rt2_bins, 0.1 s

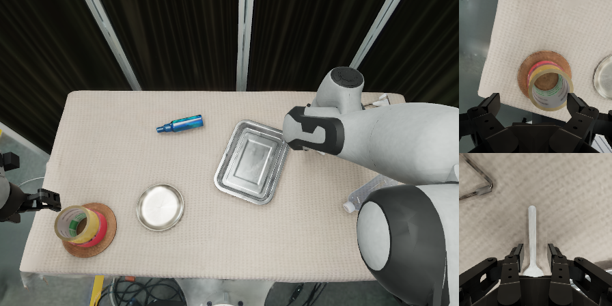R 602 -231 29, -1 0 -100, -85 53 0, 32. L 300 449 196, 0 0 -100, 35 -94 0, 85. Camera 191 -6 873, 39 3 -92, 6 -100 0

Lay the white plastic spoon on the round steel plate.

0 128 128 128 128 128 128 159 128 128 128 128 128 128 1
